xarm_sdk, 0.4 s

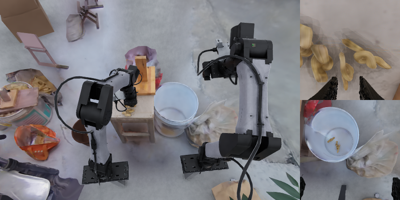R 277 -275 312, 46 -1 -89, 0 -100 1, 94. L 344 93 30, 1 -1 -100, 100 1 1, 27. Camera -141 19 834, 53 -3 -85, -10 -100 -2
right.set_servo_cartesian([277.0, -274.9, 311.7, 179.6, -27.2, 0.0])
right.set_gripper_position(850)
left.set_servo_cartesian([343.6, 93.4, 29.9, 179.4, 0.5, 90.3])
left.set_gripper_position(245)

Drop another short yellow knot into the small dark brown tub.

right.set_servo_cartesian([276.9, -274.8, 311.9, 179.6, -27.2, 0.0])
left.set_servo_cartesian([342.6, 94.5, 15.4, 180.7, -0.2, 89.3])
left.set_gripper_position(244)
